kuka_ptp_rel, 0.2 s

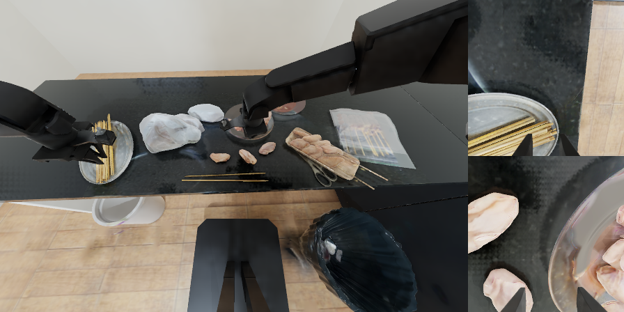R joints -90 17 117 -94 -66 17 62, 540 -37 93, 20 -3 -98, 96 22 19, 33. L joints 99 -82 -112 108 67 -60 -66, 391 396 161, -2 0 -100, -100 -4 2, 17. Torso joints 20. Base. Camera 218 25 478, 50 0 -87, 0 -100 0

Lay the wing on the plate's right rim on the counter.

R: PTP_REL {A1 -1.07, A2 0.37, A3 -0.06, A4 5.10, A5 4.70, A6 13.18, A7 -3.94}
R: GRIP(34.4)
L: GRIP(18.5)
